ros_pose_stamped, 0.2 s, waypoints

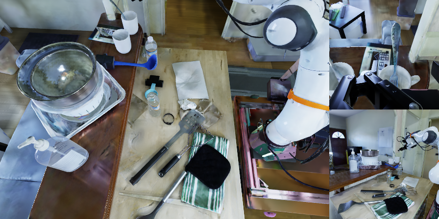R 698 -519 374, 87 -5 -50, -5 -100 2, 80. Camera 475 308 862, 4 -45 -89, -100 -9 0
pose: {position: {x: 0.6983, y: -0.5192, z: 0.3735}, orientation: {x: 0.865, y: -0.017, z: 0.501, w: 0.019}}
gripper: {position: 0.0801}

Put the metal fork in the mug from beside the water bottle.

finished: true
